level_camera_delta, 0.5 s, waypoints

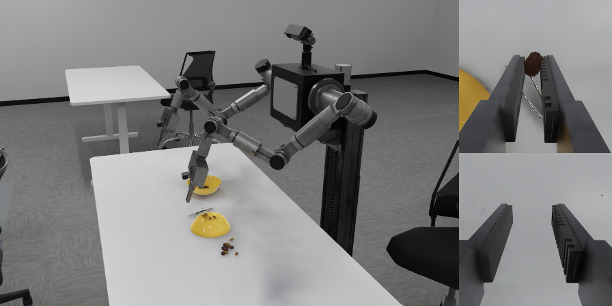R -332 716 2078, -40 91 -14, -33 0 94, 24. L -161 789 1640, -30 95 1, -18 -7 98, 10. Camera 869, 0 34 94, 100 0 0

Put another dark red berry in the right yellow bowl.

R500500500500500500501 L533505687503541506497
